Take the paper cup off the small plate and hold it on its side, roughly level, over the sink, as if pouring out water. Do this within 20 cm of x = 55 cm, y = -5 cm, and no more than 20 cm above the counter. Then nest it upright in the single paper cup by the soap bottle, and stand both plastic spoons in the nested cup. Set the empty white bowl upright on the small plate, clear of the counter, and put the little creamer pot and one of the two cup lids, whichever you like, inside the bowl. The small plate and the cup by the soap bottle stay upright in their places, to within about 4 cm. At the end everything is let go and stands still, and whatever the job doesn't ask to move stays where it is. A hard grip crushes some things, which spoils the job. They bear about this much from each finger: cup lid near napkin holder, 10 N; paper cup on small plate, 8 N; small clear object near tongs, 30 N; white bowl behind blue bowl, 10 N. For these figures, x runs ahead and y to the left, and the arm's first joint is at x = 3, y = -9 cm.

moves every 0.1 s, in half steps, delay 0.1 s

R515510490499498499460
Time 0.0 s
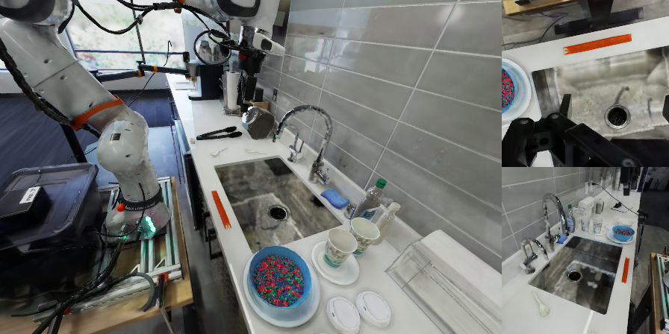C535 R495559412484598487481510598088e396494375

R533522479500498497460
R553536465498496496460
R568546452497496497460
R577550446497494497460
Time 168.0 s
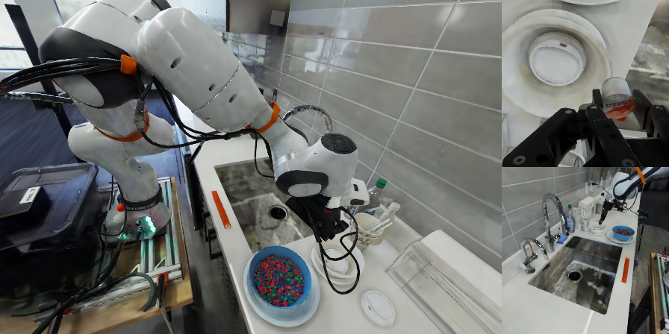C535 R568631356523596517445498583035e452511341

R578550433503518489500
R570566445501516490500
R554556463501514493500
R543556478500510494500
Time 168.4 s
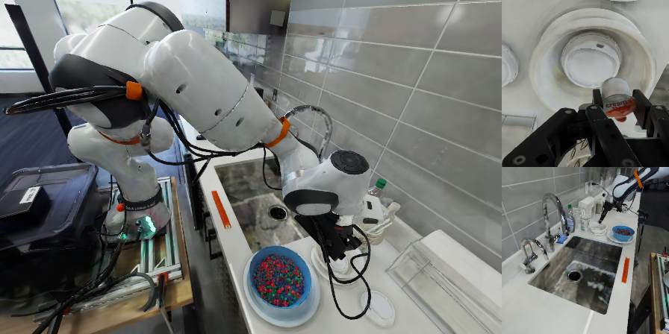C535 R575636347527595517450498587035e456517337

R535550486498508496500
R531548488497506494500
R528544488496506496500
R527540487496506496500
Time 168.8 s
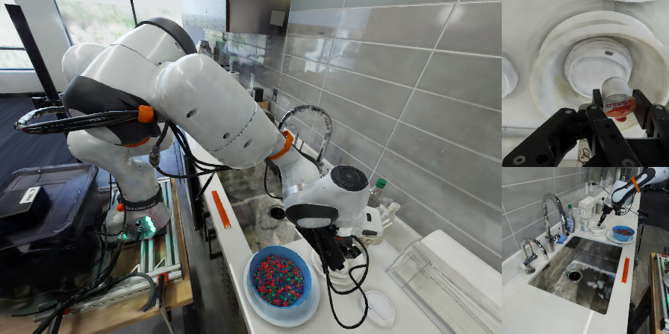C535 R576644346528594518452497587035e459522334

R527534487496506496500
R527530487496506496500
R524528487496506496500
R524528487496506496500
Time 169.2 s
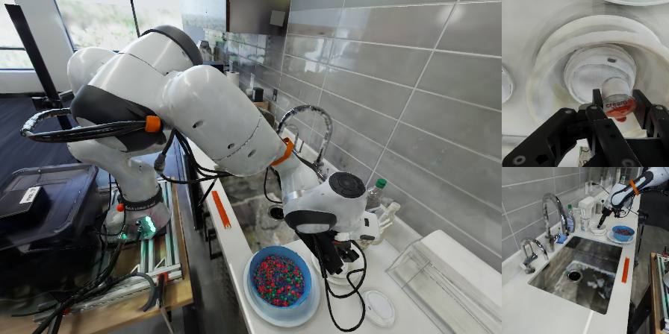C535 R577647346528594518452497588035e461524334

R524528487496506496500
R524522487494506494500
R524518487494504494500
R522512488496504496500
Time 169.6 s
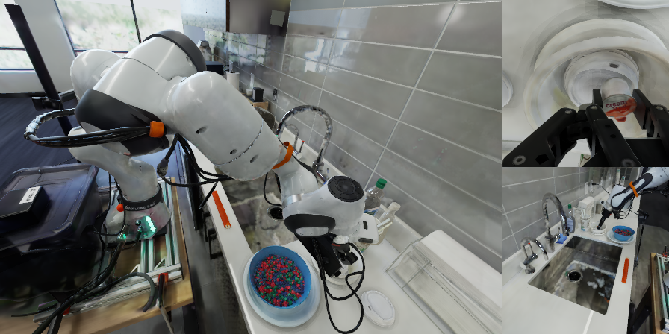C535 R577650346528594518452497588035e462525333

R522510488496506496500
R521508487496506496500
R521510487496506496500
R517510491497504497500
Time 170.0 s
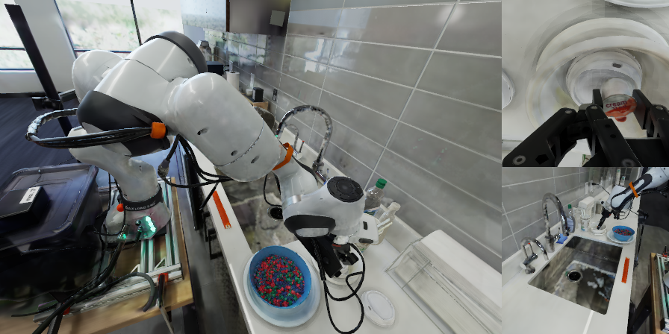C535 R578650346529594517453498588035e463525333

R513508495
R508504497
R504500498
hold
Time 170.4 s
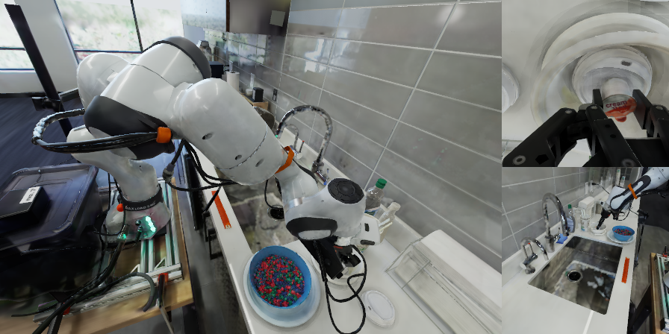C535 R580651345530594516454500589035e464527333

hold
hold
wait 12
R497498500500500500523
R497498500500500500523
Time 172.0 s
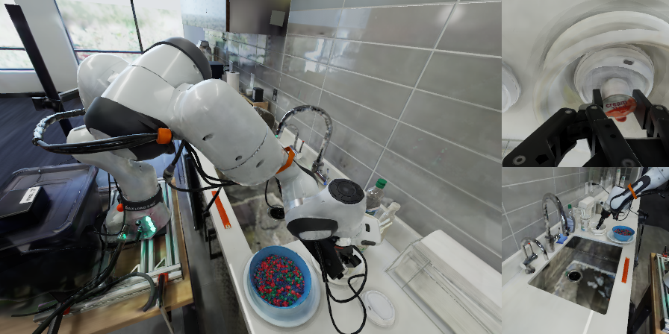C535 R580651345530594516454500589036e464527333

R497496500500500500521
R496496499500500500512
R486462495
R474430489
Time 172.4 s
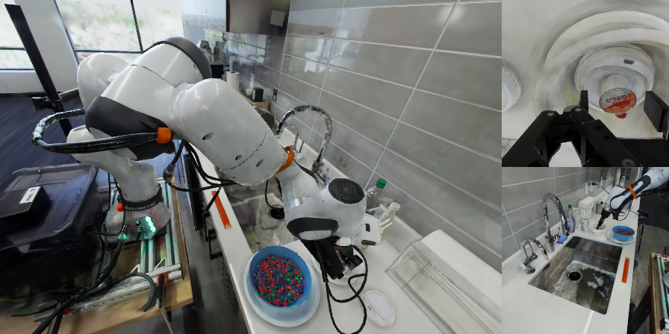C535 R580651345530594516454500589058e463526333

R460390481
R444366474
R436354472
R430352475497496506500
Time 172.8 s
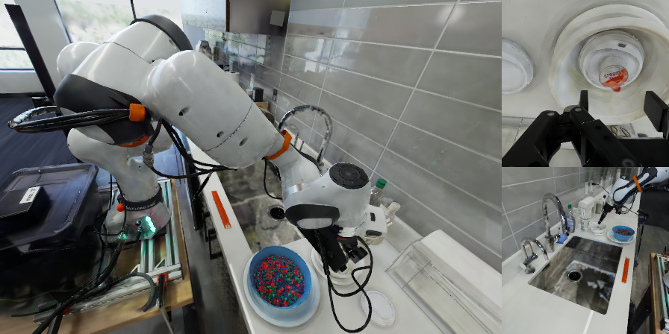C535 R577633342532593516455500589058e454518335

R443398484497496506500
R460442492
R476482499
R489498506
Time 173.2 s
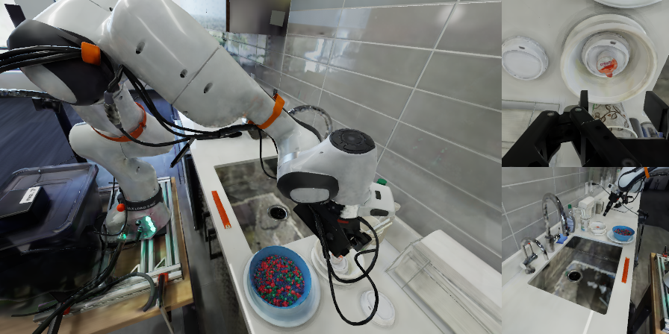C535 R571620339531594514455501589058e446509339

R496500504
hold
R501494499
R503494497
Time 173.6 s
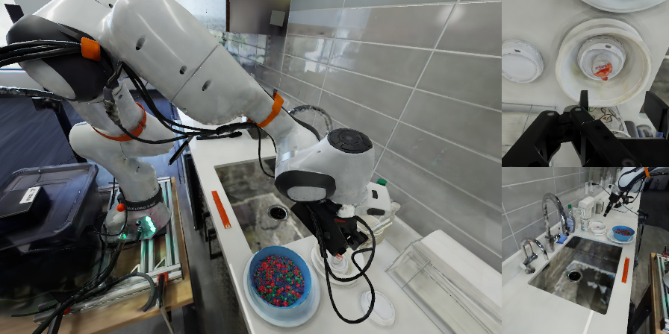C535 R569621340530594515454500589058e445508340

R504494498
R506496500
R506496500
R506498500
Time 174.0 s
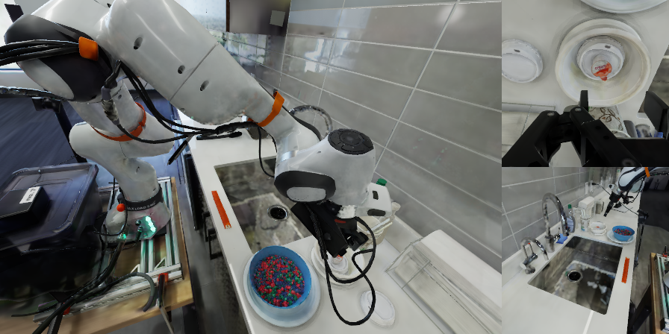C535 R569620340530594516454500589058e445508340

hold
hold
hold
hold
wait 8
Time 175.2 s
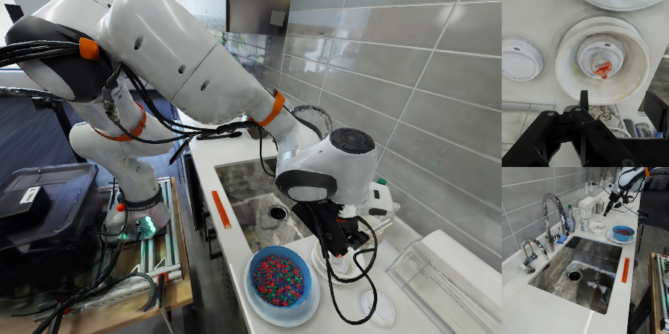C535 R570620340530594516453500588058e445508340

hold
hold
hold
hold
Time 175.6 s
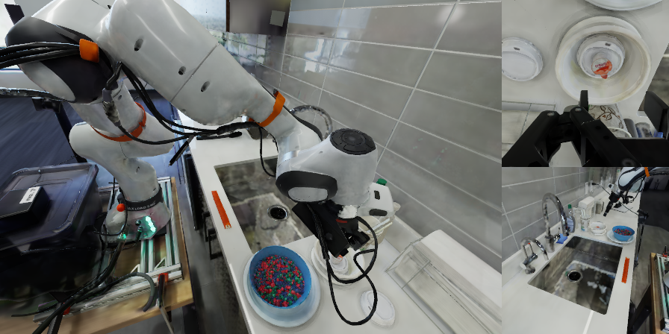C535 R570620340530594516454499589058e445508340

hold
hold
hold
hold
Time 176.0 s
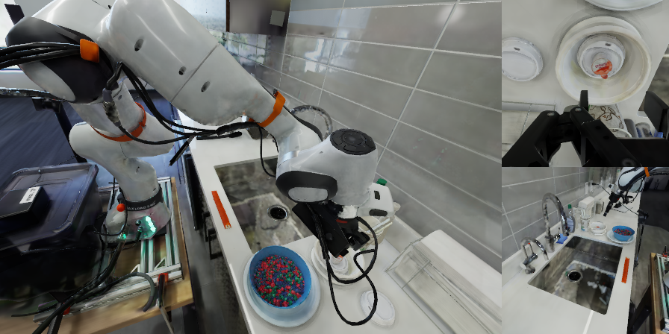C535 R570620340530594516454499589058e445508340

done
